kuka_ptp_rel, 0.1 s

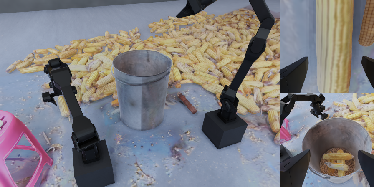R joints 39 81 131 -87 -12 0, 193 -127 580, 47 66 -59, 75 -65 -13, 61. L joints 13 148 118 -54 0 4, 496 443 63, 9 2 -100, 15 -99 -1, 68. Camera -523 302 761, 78 -27 -57, -34 -94 -1

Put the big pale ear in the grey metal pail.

R: GRIP(62.0)
L: PTP_REL {A1 0.03, A2 0.53, A3 -0.03, A4 0.54, A5 0.00, A6 0.03}
